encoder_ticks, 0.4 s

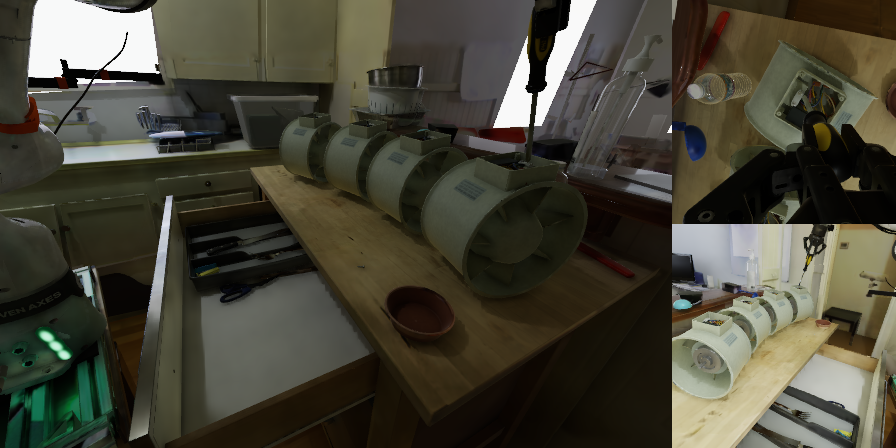R joints -41 30 2 -45 3 93 -127, 583 -468 394, 27 -15 -95, -96 2 -28, 25. Camera 141 -597 321, 60 66 -45, 75 -66 3
1583,2386,2067,1536,2078,3106,598,25

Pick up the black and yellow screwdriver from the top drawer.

1576,2384,2071,1535,2088,3113,581,0
